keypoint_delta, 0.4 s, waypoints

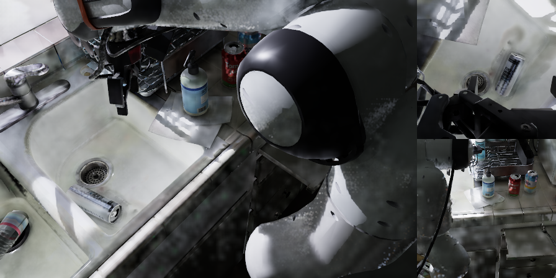R -196 581 579, -7 98 -17, -11 -18 -98, 87. Camera 711, -2 78 63, 100 3 0

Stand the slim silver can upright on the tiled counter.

R432635480483505463418465494
